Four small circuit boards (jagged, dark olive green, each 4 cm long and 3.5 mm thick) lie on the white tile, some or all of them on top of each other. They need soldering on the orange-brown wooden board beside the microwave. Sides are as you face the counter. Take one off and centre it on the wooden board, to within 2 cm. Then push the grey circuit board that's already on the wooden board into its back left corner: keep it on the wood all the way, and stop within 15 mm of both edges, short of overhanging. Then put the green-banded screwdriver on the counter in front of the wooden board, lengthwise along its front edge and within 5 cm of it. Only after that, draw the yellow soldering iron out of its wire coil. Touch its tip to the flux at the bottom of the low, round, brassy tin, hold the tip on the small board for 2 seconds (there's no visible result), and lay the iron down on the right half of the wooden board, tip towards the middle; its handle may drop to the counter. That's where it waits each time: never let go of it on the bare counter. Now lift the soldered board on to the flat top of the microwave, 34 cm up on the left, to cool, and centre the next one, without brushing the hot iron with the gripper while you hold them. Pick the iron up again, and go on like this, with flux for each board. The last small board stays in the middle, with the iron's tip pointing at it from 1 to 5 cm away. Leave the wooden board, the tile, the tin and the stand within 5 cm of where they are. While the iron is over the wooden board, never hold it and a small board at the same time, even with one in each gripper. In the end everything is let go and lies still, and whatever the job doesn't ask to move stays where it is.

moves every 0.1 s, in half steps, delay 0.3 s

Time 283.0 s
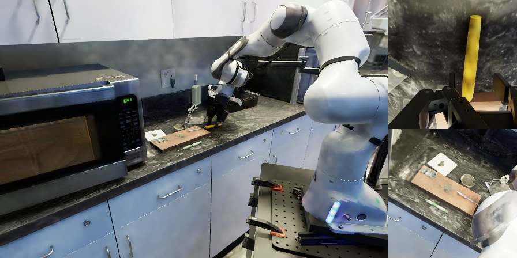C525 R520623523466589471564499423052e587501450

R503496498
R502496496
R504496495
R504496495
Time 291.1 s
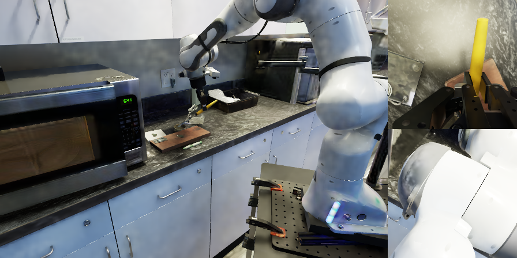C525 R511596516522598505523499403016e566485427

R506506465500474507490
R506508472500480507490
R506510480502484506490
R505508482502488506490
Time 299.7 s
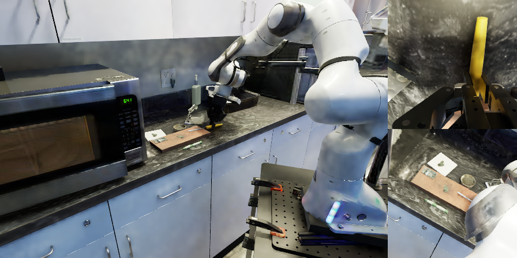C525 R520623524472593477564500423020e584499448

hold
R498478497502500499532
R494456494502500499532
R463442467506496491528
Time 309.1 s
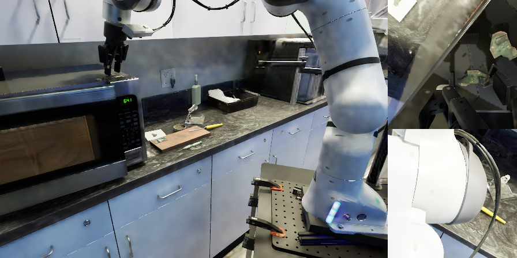C525 R424539455474596508473501404052e554480407

hold
R503476501500500500510
R506456501500500500510
R544438510499500498507
R586430519
R634448529
R672470533495496496500
R689514541495490496500
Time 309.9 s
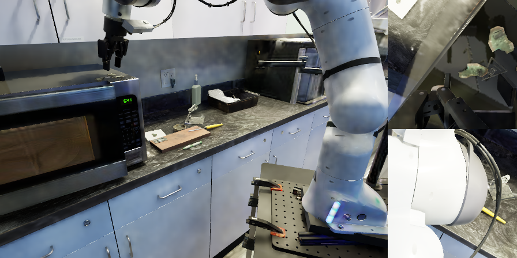C525 R425534456473596509472501404062e556478406

R688548547497484495500
R646596555498474494500
R603632558498466494500
R545658559498460494500
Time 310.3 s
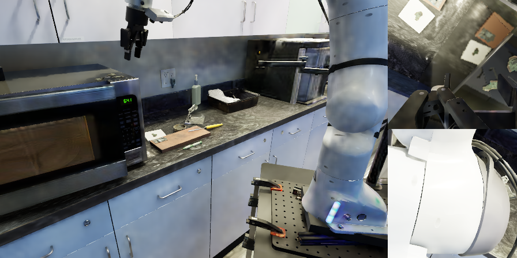C525 R445528464474596509471501404062e568471402

R502670560497458495500
R469674562497456495500
R447674566497454495500
R440672573498454497500
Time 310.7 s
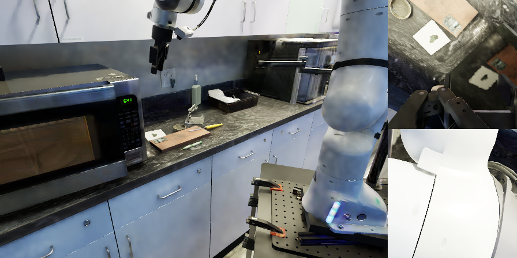C525 R462545474478597506483502401062e574468402

R434666582498454497500
R433664589500454496500
R433664592500454496500
R433658592500458496500
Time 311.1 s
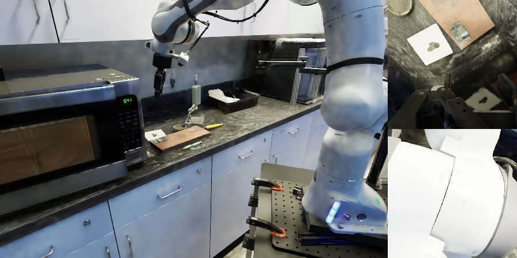C525 R459570481481598501502501400062e566476412

R435654588500460496500
R442638577500466496500
R452622566500470496500
R462598548498476497500
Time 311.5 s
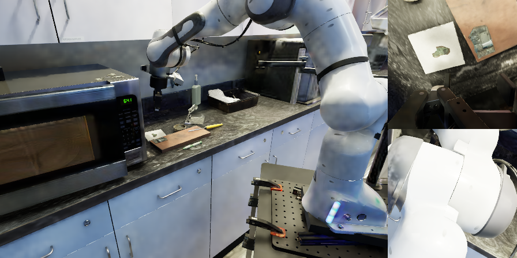C525 R453594491485599497521501402062e555491425

R470580535499482498500
R477562524499486498500
R485552517499490498500
R487542513499492498500
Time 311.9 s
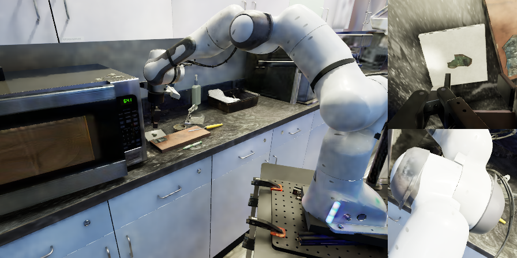C525 R448612499487599496532501405062e548507432

R490536511499492498500
R490532511500492500500
R493528511500494500500
R493526511500494500500
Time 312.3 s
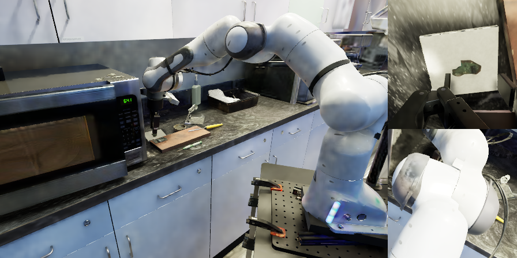C525 R447619500487599496534500406062e545513434

R491522513500494500500
R491518513501494502500
R491516513501494502500
R493512511501494502500
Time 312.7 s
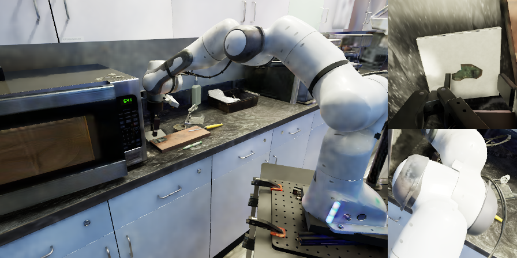C525 R447622500488599495535499406062e545515435

R491512513501494502500
R491510513501494502500
R491510513501494502500
R493510511
R495510508
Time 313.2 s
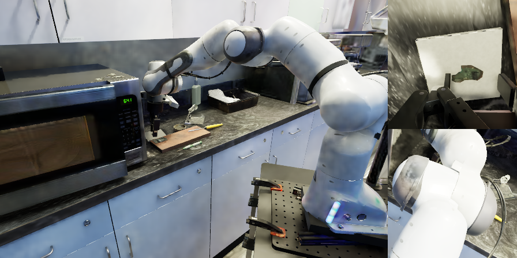C525 R447622500488599495535499406062e545516435

R498506504
hold
hold
R502494496
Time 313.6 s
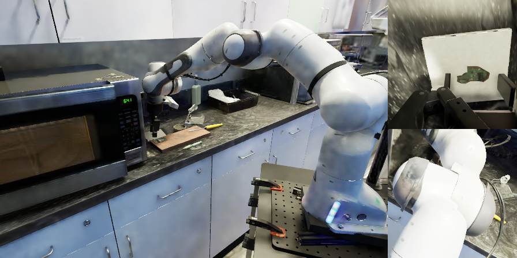C525 R446624501487599495537500407062e544518435

R501496494
R503496493
R503498493
R503498493
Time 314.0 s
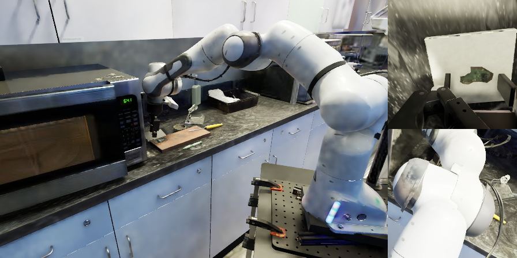C525 R446624502487599496537501407062e544519436

R504498495
R503496498
R503496498
R504496500
R503496501500500500460
R503496501500500500460
R503496501500500500460
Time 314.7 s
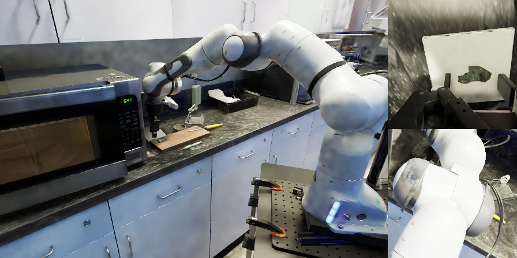C525 R446624501487599495537500407062e544519435

R503500498499500498460
R503502498499500498461
R503502498500500500461
R502502499500500500461
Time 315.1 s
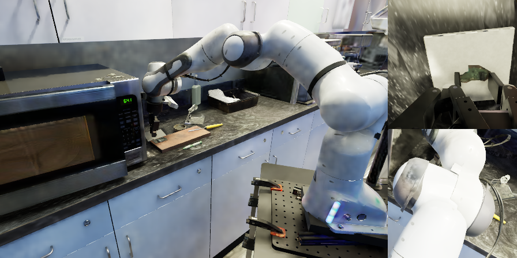C525 R446624502487599495537500407040e544519435

hold
R506482498
R508462497
R548444486500496500490
R589430472500490500490
R630436458500486500490
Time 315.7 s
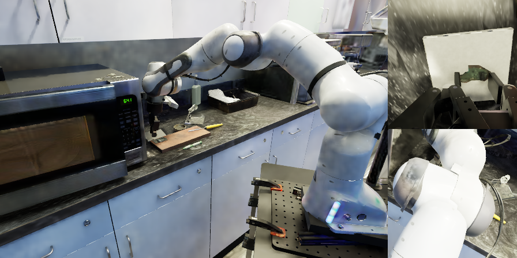C525 R446623502487599495537500407040e544518435

R654446452500484500490
R651464447501484502490
R638478446501486502490
R610494449500488504490
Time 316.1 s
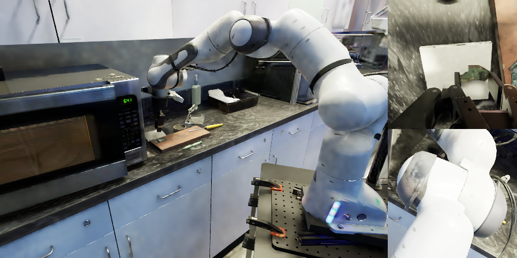C525 R455616500488599494541499409040e550507435

R586506457502492506490
R555516467502494506490
R531524478503498508490
R510524486501500509490
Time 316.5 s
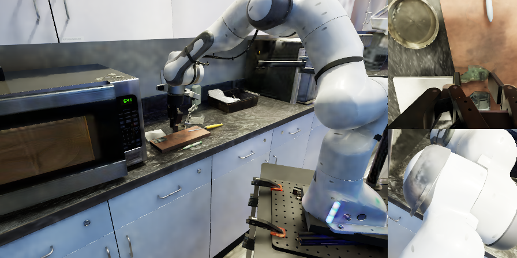C525 R475613495491599493548498412040e561493432

R498524494501500509490
R494518499501500509490
R492516505501502509490
R488516507501502509490
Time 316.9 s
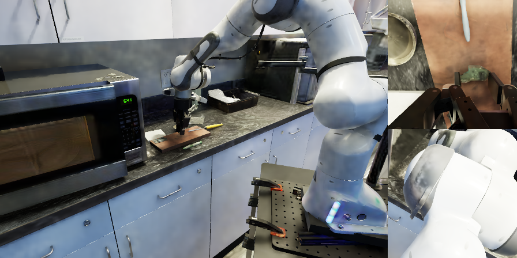C525 R481617491492599493550498413040e564489431

R486516509501502509490
R485514510501502509490
R486512511501502509490
R486510511501502509490
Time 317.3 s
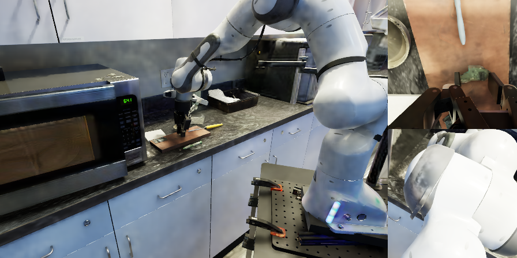C525 R482619490492599492550498413040e564489431

R486508511503502508490
R489506509502502506490
R492506505
R498502504
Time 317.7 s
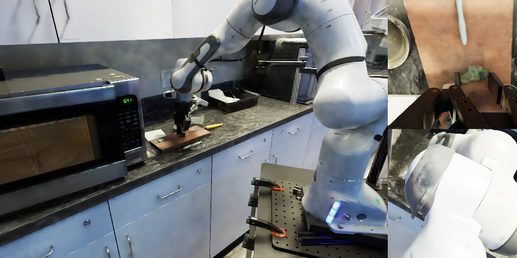C525 R481620491490599493550498413040e563490431

hold
hold
hold
hold
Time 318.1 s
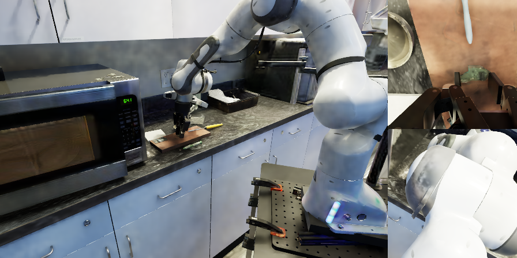C525 R480620491488599493549500413040e563491432

R497498499500500500514
R497498499500500500512
R497498499500500500512
R497498499500500500505
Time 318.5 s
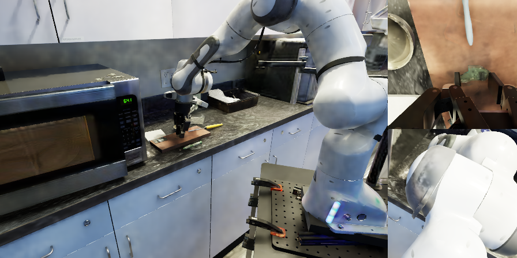C525 R480621492488599493549500413040e563491432

hold
hold
hold
hold
